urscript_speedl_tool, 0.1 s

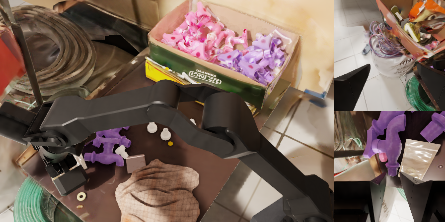R -257 618 371, -37 87 33, 52 49 -69, 25. L -433 358 209, -39 63 67, 86 -2 51, 86. Camera 655, 0 78 63, 100 0 0

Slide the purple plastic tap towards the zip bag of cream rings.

speedl(in_tool([-0.006, -0.017, 0.034, 0.06, -0.02, 0.00]), a=5) # right
rq_move(174) # right
speedl(in_tool([0.000, 0.000, 0.000, 0.00, 0.00, 0.00]), a=5) # left
rq_move(0) # left
